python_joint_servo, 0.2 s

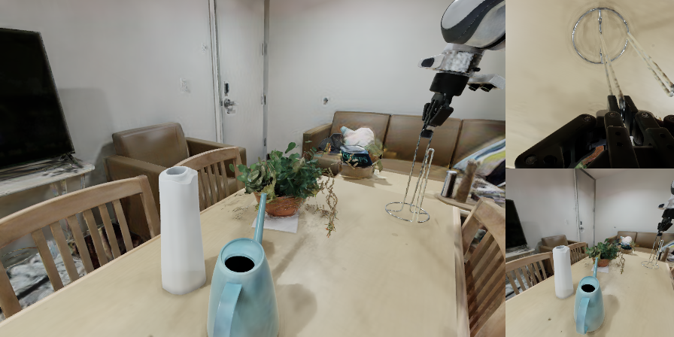R joints -32 29 0 -89 12 120 -76, 618 -341 297, 13 11 -99, -59 80 1, 6. Camera 353 495 458, 75 -56 -35, -60 -80 0
arm.servo_j([-0.550, 0.505, -0.007, -1.550, 0.202, 2.099, -1.332])
arm.gripper.move(0.006)

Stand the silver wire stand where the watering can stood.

arm.servo_j([-0.555, 0.554, -0.002, -1.524, 0.203, 2.128, -1.365])
arm.gripper.move(0.000)
